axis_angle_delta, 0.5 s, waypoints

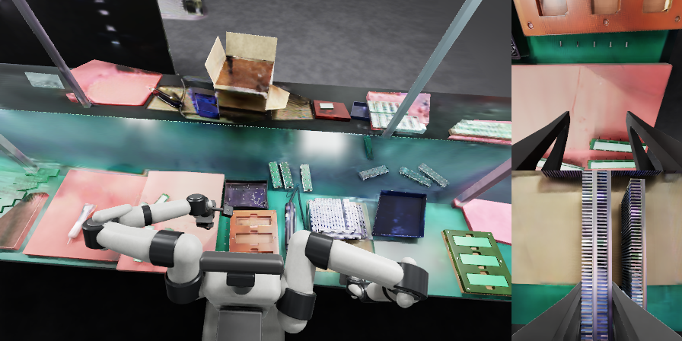R 148 -429 47, 51 -1 -86, -1 -100 0, 28. L 290 168 167, -7 -3 -100, -100 -2 7, 60. Camera -154 -23 1235, 56 0 -83, 4 -100 3

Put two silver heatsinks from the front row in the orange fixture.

right position: 2.2 2.5 7.5; rotation: -0.28 -0.22 0.93 14.9; gripper: 1.8
left position: 2.9 -6.7 1.8; rotation: -0.63 0.70 0.33 19.1; gripper: 6.2
